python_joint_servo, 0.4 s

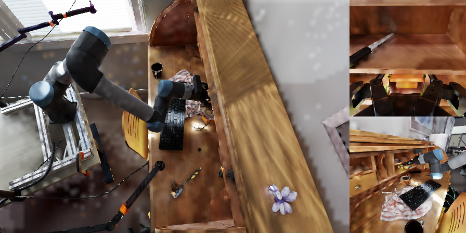R joints -199 -42 86 -200 -73 -7, 878 -76 212, 93 0 -38, 0 -100 0, 62. Camera 624 -592 1030, 4 46 -89, 100 -8 0
arm.servo_j([-3.465, -0.738, 1.494, -3.491, -1.274, -0.126])
arm.gripper.move(0.062)

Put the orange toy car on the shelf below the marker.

arm.servo_j([-3.461, -0.723, 1.477, -3.475, -1.278, -0.127])
arm.gripper.move(0.085)
